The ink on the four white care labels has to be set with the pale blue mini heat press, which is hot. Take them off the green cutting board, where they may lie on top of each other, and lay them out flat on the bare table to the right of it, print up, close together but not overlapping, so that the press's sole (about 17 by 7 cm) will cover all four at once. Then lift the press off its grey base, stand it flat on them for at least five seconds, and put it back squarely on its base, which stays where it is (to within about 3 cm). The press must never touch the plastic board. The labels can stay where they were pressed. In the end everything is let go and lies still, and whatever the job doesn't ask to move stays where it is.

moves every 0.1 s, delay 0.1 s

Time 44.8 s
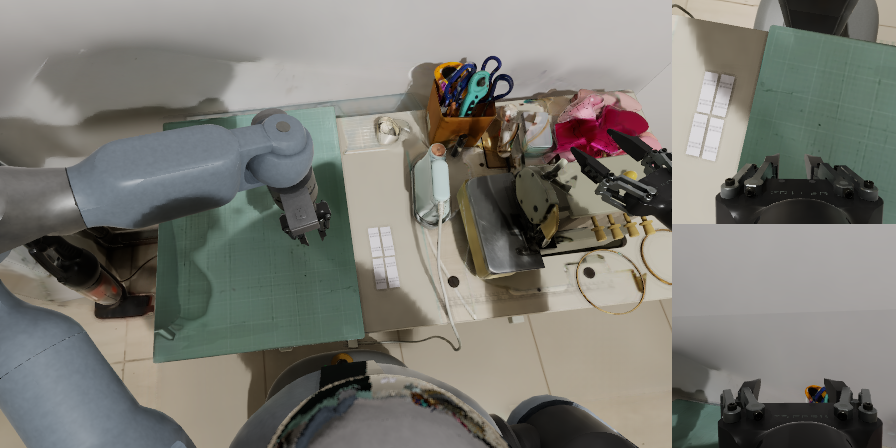C570 R584622331452518586588516545069e630634182 L482698311513598486405508469028e401594280

R441518516487502504500 L444500481493491502500e469493465
R443524512485502503500 L448500483494492501500e475491467
R447535506483503501500 L466499489496495501500
R451544503481505498500e520471564 L481499494498497501500
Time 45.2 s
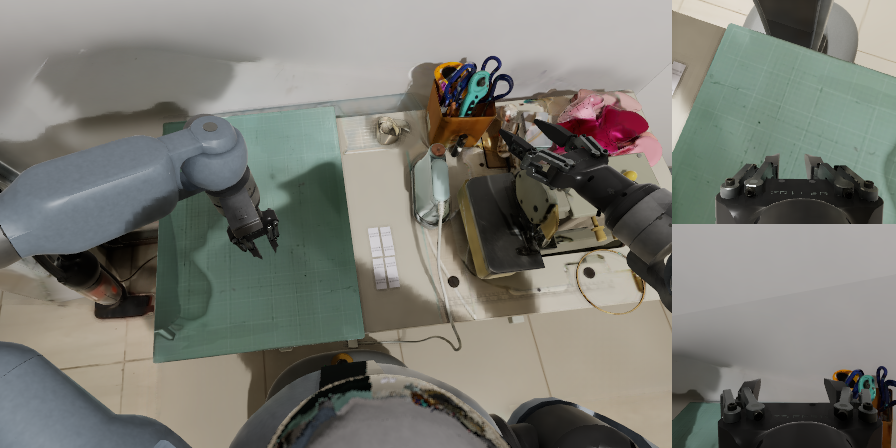C570 R563631338456534583589529536069e641624202 L461699305512597479410502457028e390592269

R458554494478507495500e516473570 L495499497
R466562488477507492500 L498500498e503489499
R480567481477508488500 Le506486501
R490569477476509486500
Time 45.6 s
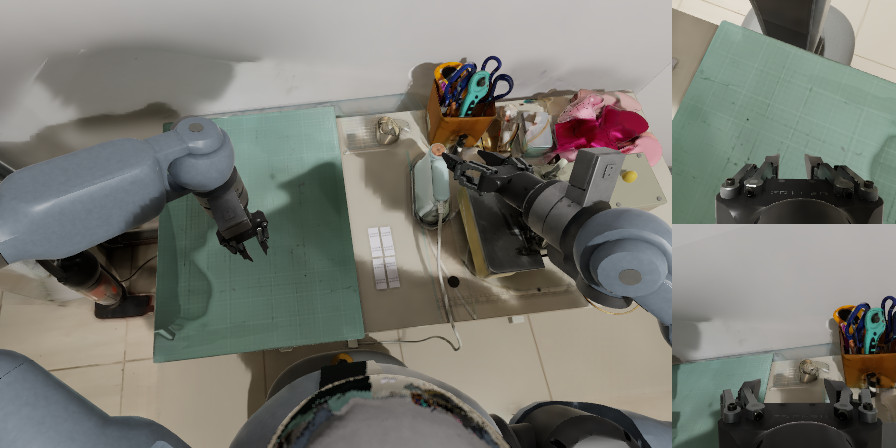C570 R551655336471563572595526516069e645616230 L460699305512597479410502456028e389591267

R503565480477509484500
R513560485478509484500 L501499498
R518548501481508487500
R517540512484506489500 Le506489501
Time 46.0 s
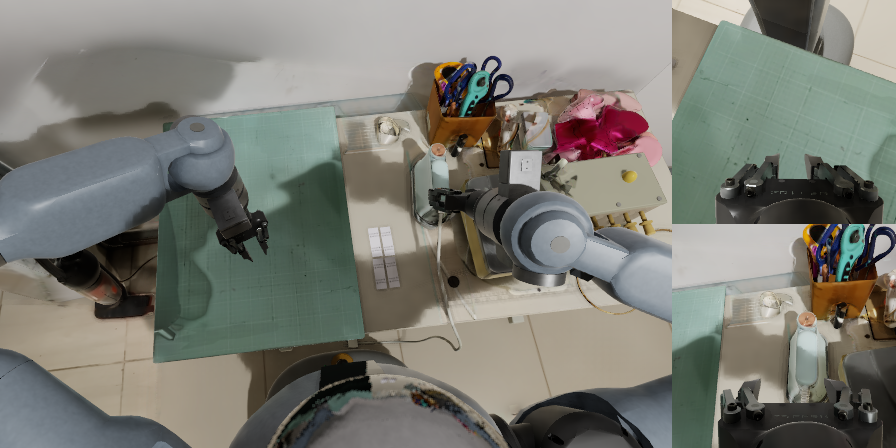C570 R554677331494585553600507500069e641615257 L460698304512597479410502457028e390589267

R514530524488505493500 Le507487501
R508525529490504497500
R506518526493503499500e489492519
R504515520494503500500e492490514
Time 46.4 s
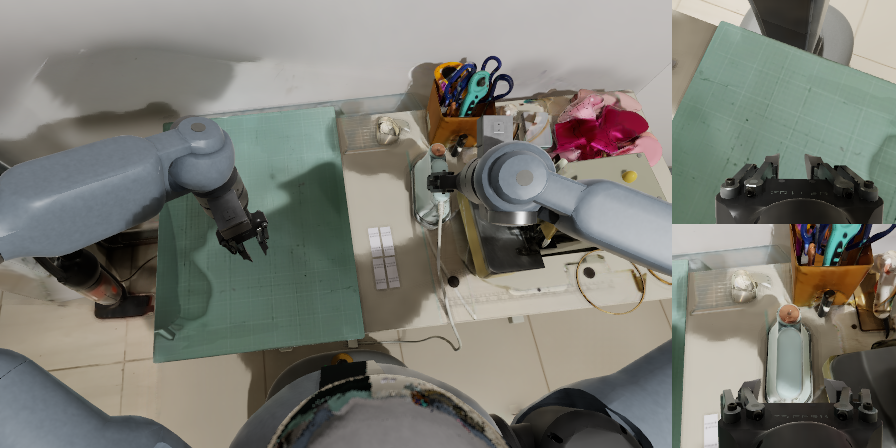C570 R557686342501591542600500497069e636615269 L460698304512597479410502457028e391587267

R504508512497502500500
R502506505498502500500
R501506499 Le505492501
R501505497 Le504493501
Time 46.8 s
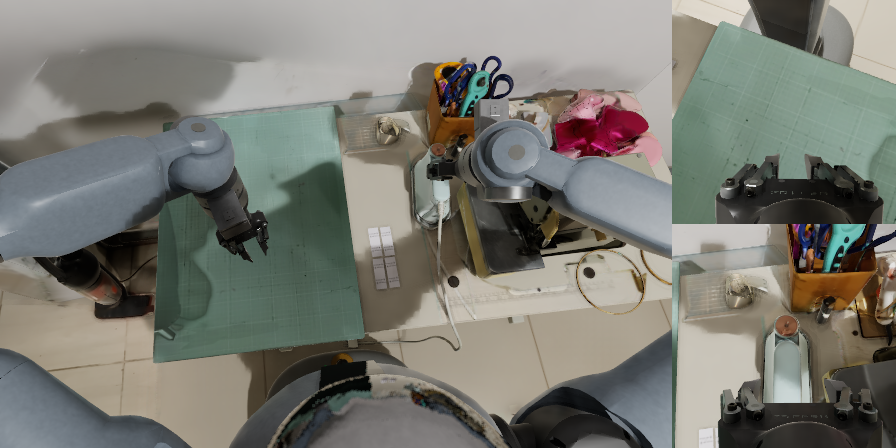C570 R558686347502591541600500496069e635613272 L460698304512597479410502457028e391586267

R501505495
R501505495
R501505496
R501504497
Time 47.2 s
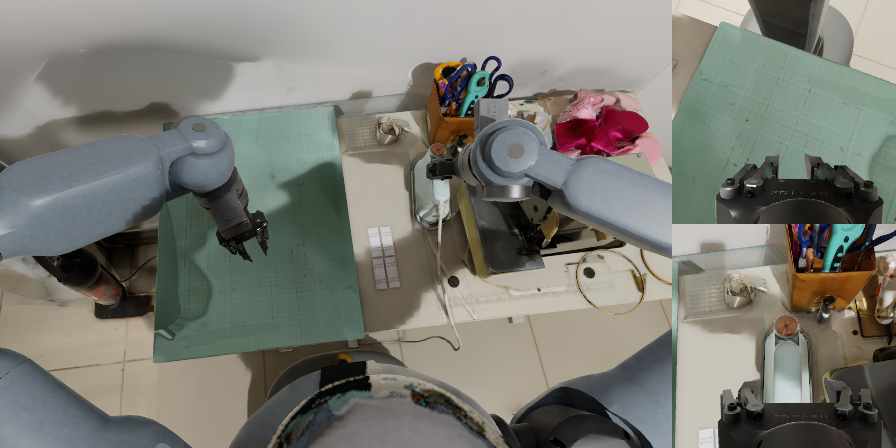C570 R558687346502592540600500495069e635613272 L460698304512597479410502457028e392585268

R501503498
R500502499
hold
hold
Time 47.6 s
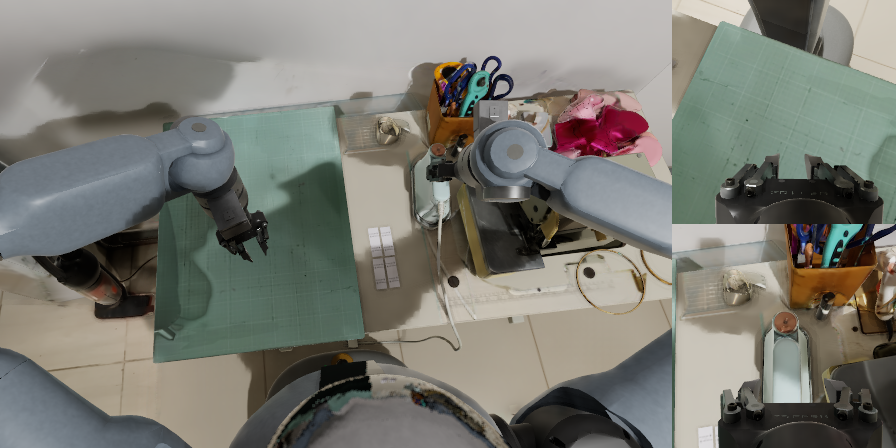C570 R558688346502592539600500495069e634614273 L460698304512597479410502457028e392585268

hold
R499501501
R498502503
R497512507499500500500
R497521510
R499528510498500500495e494498509
R500529510499500500495e494497508
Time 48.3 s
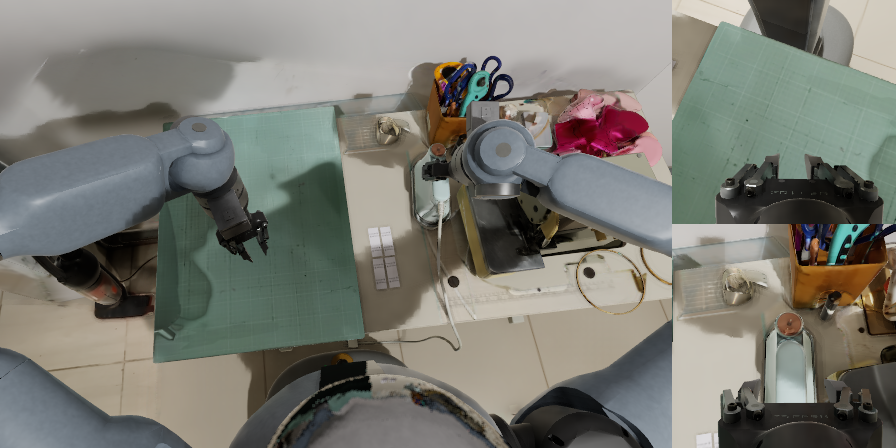C570 R557696349501593537600501495068e633614276 L460698304512597479410502457028e392585268

R502518508
R501509504
R500503502
hold
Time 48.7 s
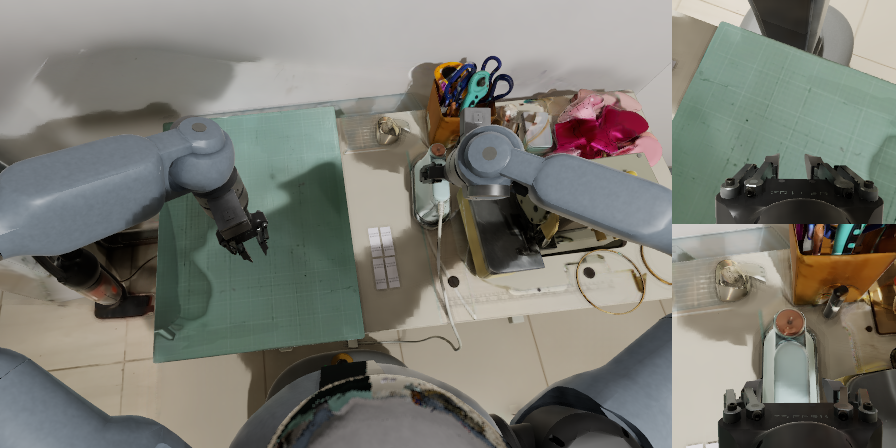C570 R557701351502593538600500495065e631614277 L460698304512597479410502457028e392585268

R500500501500500501460
R500500501500500501460
R501500500500500500460
R500500500500500500461
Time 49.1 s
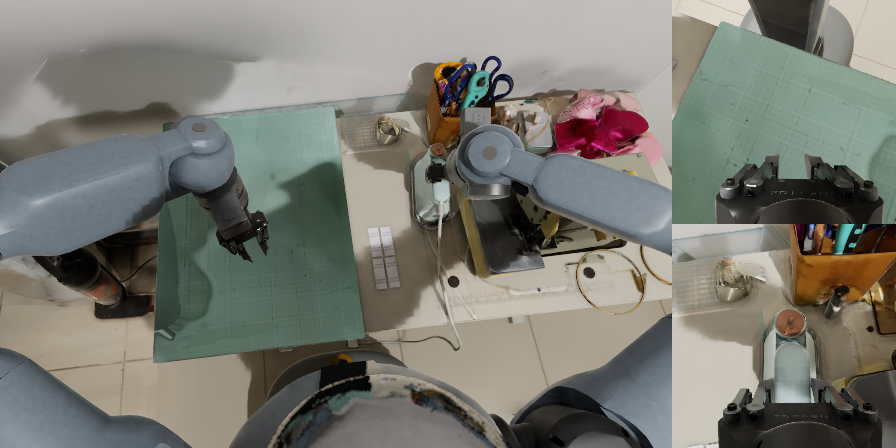C570 R557701351501593538600501495040e631614277 L460698304512597479410502457028e392585268

R500500500500500500461
R500500500500500500461
R500498500
R500496500
R500490500
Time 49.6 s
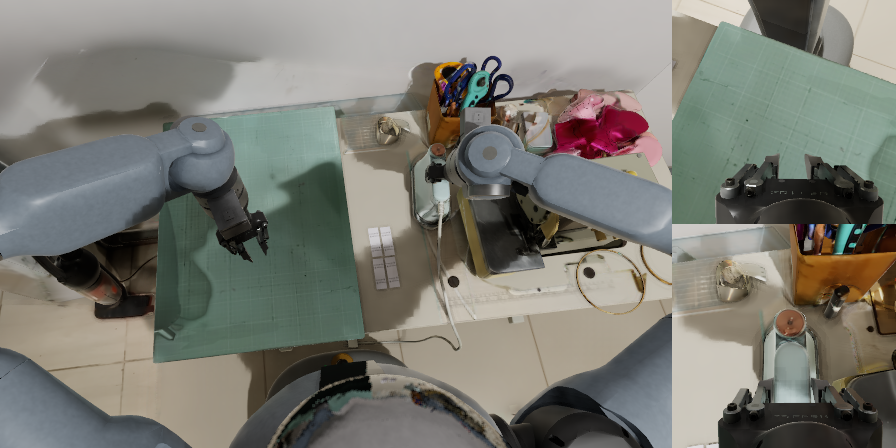C570 R557701351501593537600501495041e632613277 L460698304512597479410502457028e392585268

R500485501
R499480503e500487499
R498478505e500486499
R498485505
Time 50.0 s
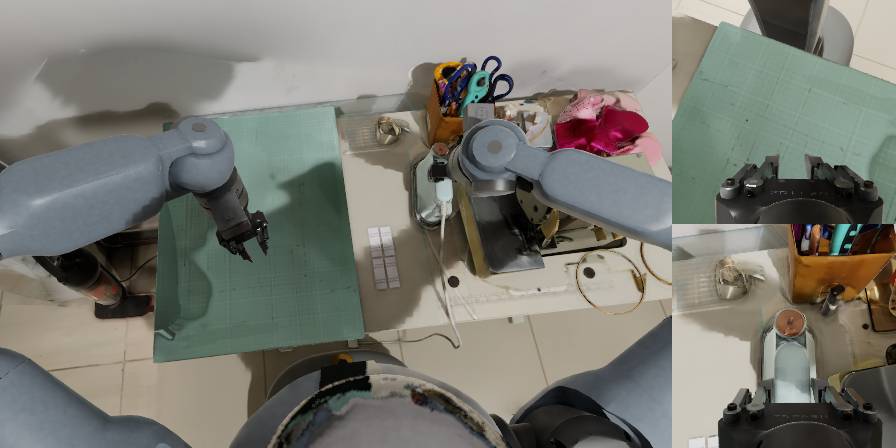C570 R558696350502593536600500495041e632611277 L460698304512597479410502457028e392585268

R498493504
R499496502
R499495503
R499495503
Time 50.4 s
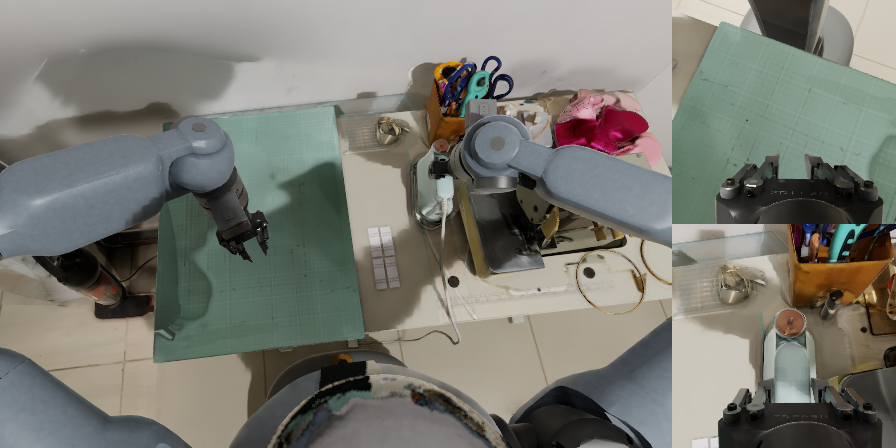C570 R558695350502593537600500495041e632610277 L460698304512597479410502457028e392585268

R499495503
R499496502
R499497502
R499498501
R499498501
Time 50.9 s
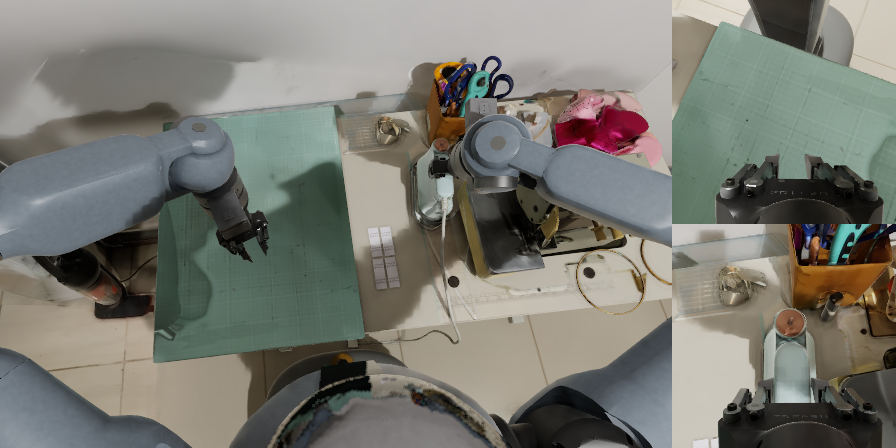C570 R558694351502593537600500495041e632610277 L460698304512597479410502457028e392585268

hold
hold
hold
R496500495
R493500489500499500490
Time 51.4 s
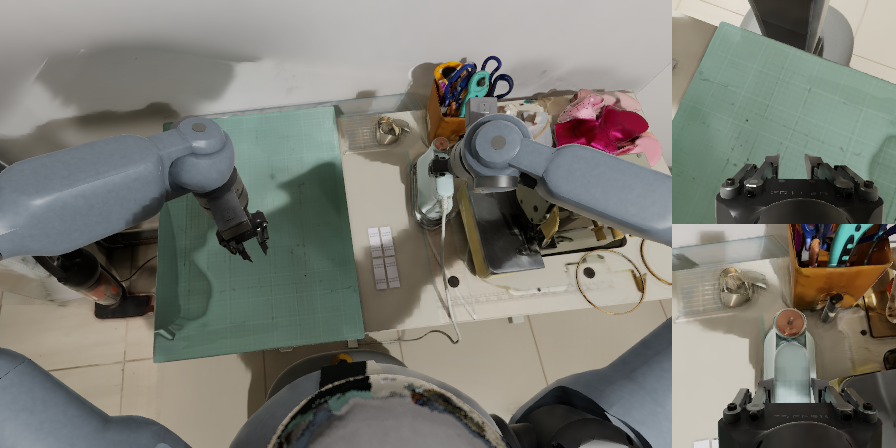C570 R557694350502593538600500494041e631610277 L460698304512597479410502457028e392585268

R480501471499496500490
R470501457499495500490
R462501447500494500490
R462501446500493500490e487490516
